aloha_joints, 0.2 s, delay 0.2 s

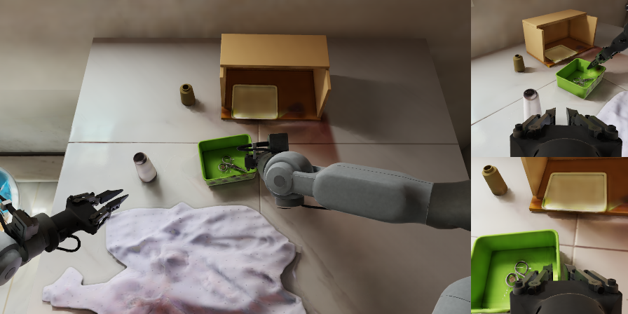R joints 31 52 -84 103 132 -8 46, 582 -56 35, 55 21 -81, 18 -98 -13, 20. L joints 136 -13 -91 -125 -65 21 18, 419 249 160, 64 -56 -53, -66 -75 0, 19. Camera 127 -9 936, 45 0 -89, 0 -100 0
[2.378, -0.235, -1.597, -2.184, -1.140, 0.370, 0.320, 0.21, 0.537, 0.900, -1.474, 1.789, 2.313, -0.135, 0.801, 0.23]

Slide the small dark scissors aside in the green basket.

[2.353, 0.273, -1.600, -2.060, -1.359, 0.595, 0.116, 0.19, 0.611, 0.797, -1.462, 1.920, 2.353, -0.168, 0.852, 0.29]
